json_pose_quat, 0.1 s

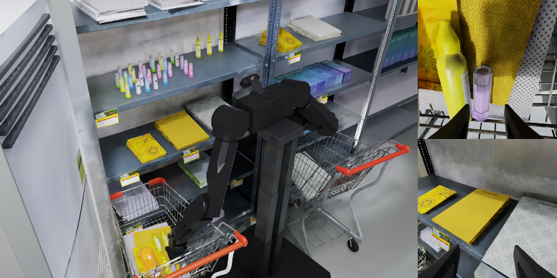R 326 -179 217, 88 42 -19, 43 -90 0, 55. L 98 456 -330, 5 15 -99, -27 -95 -16, 34. Camera -904 1084 1214, 63 -53 -56, -65 -76 0
{"right": {"position": [0.326, -0.179, 0.217], "rotation": [0.141, -0.753, -0.172, -0.620], "gripper": 0.055}, "left": {"position": [0.098, 0.456, -0.330], "rotation": [0.078, -0.987, 0.136, -0.017], "gripper": 0.034}}

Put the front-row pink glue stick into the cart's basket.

{"right": {"position": [0.326, -0.178, 0.217], "rotation": [0.141, -0.753, -0.171, -0.620]}, "left": {"position": [0.099, 0.457, -0.325], "rotation": [0.078, -0.987, 0.137, -0.021], "gripper": 0.036}}
